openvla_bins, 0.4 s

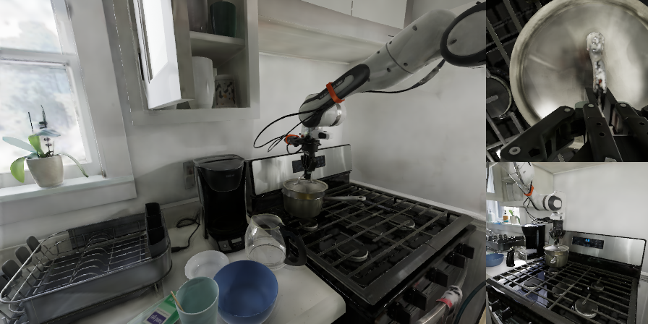R 290 62 880, -2 98 21, -8 -21 97, 13. Camera 481, -4 -97 -23

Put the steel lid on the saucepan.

128 128 128 128 128 128 0
